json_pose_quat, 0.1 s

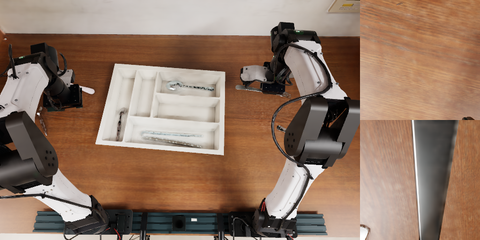R 416 -285 121, 4 -8 -100, 99 -16 5, 9. L 350 367 110, 5 8 -100, 19 -98 -7, 56. Camera 15 2 801, 39 1 -92, 1 -100 0
{"right": {"position": [0.416, -0.285, 0.121], "rotation": [0.043, 0.763, 0.645, -0.014], "gripper": 0.009}, "left": {"position": [0.350, 0.367, 0.110], "rotation": [0.038, -0.994, -0.097, -0.030], "gripper": 0.056}}

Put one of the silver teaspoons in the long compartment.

{"right": {"position": [0.413, -0.242, 0.139], "rotation": [0.061, 0.762, 0.644, 0.000], "gripper": 0.000}, "left": {"position": [0.348, 0.389, 0.099], "rotation": [0.023, -0.994, -0.105, -0.011]}}
